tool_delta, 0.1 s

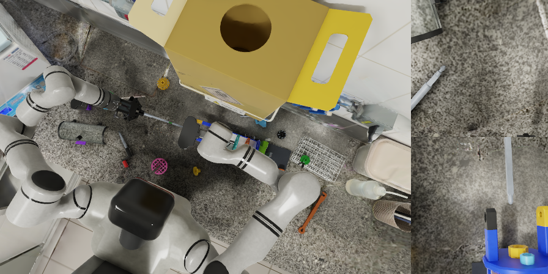R 39 871 96, 4 99 12, 33 -13 94, 15. L -249 867 189, 38 92 -3, 33 -10 94, 6. Camera 933, 0 99 11, 100 0 0

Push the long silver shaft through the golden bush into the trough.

R500500500500500500485 L489502505498500501494
